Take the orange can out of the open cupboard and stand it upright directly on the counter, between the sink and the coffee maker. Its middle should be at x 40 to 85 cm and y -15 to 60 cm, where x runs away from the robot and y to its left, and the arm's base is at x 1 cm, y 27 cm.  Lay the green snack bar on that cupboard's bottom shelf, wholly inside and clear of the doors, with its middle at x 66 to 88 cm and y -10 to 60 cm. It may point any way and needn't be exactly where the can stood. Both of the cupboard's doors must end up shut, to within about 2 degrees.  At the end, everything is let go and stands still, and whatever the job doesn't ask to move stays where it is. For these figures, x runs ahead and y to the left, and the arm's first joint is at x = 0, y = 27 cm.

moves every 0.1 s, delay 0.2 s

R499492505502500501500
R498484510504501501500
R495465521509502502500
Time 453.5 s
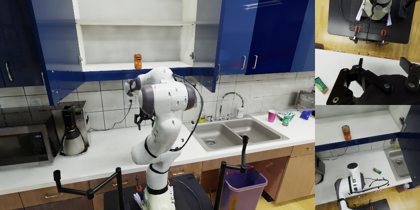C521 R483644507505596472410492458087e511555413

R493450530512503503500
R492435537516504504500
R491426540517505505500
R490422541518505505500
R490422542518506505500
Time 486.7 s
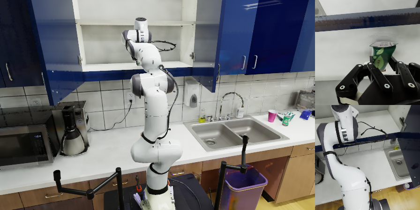C521 R465552604490584553402500480043e495555467

R494512508
R494510507
R494509507
R494509507
R494509507
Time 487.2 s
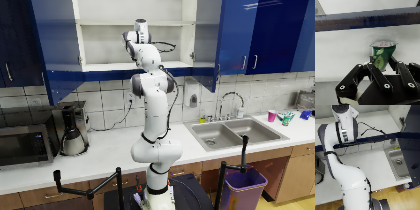C521 R465554606489584553402500480043e495555467

R495508506
R497506504
R498503503
R499500502
hold
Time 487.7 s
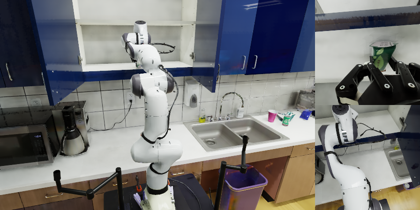C521 R464556607489584553402500479043e495555467

hold
hold
hold
hold
hold
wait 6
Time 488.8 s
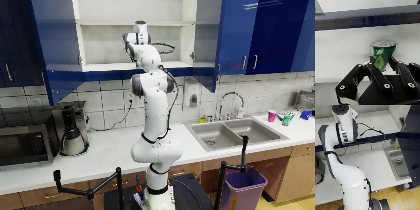C521 R464556607489584553402500479043e495556467

hold
hold
hold
R501501499499500500540
R501500499499500499540
R501500499499500499540
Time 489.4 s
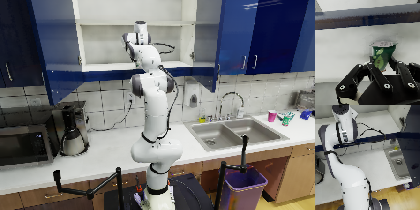C521 R464556607488584553402500479043e495556468

R501500499500500499536
R502494493500500499527
R503487486500500499517
R511475469500500499508
R518464454501500499500
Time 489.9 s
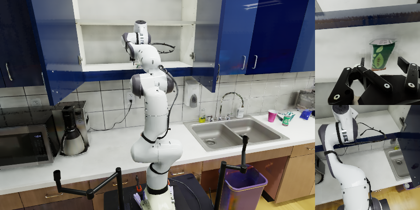C521 R464555607488584553402500479084e495556467

R532464439505502500500
R545469428508503500500
R555483422509504499500
R560494419511504499500
R561503418511504499500
